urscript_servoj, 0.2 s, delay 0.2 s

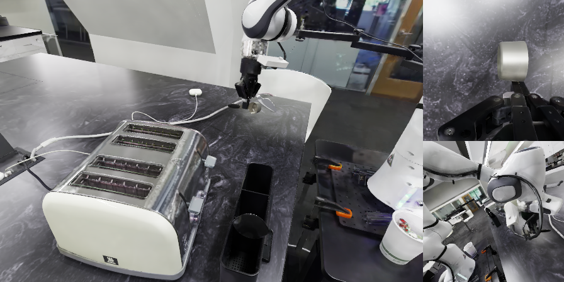R joints -21 13 -3 -126 18 129 -9, 489 -167 81, -4 27 -96, 48 85 22, 2. Camera 383 631 464, 23 -79 -57, -95 -30 4
servoj([-0.3716, 0.2197, -0.0485, -2.1912, 0.3151, 2.2452, -0.1645])
rq_move(248)

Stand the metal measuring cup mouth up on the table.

servoj([-0.4079, 0.3919, 0.0234, -1.9403, 0.4973, 2.0266, -0.3501])
rq_move(255)
